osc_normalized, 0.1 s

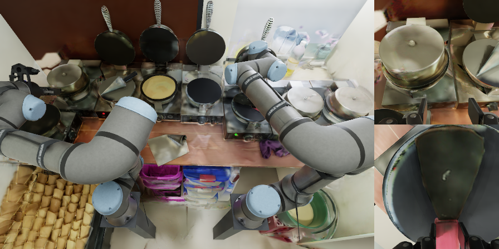R 472 -350 238, -15 -23 -96, 83 -56 0, 30. L 426 606 356, 71 -5 -70, -7 -100 0, 53. Camera -200 3 1018, 57 0 -82, 2 -100 2

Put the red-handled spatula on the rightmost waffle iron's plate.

[0.000, 0.000, 0.000, 0.000, 0.000, 0.000, 0.54, -0.136, 0.163, -0.106, 0.000, 0.002, 0.070, -0.20]
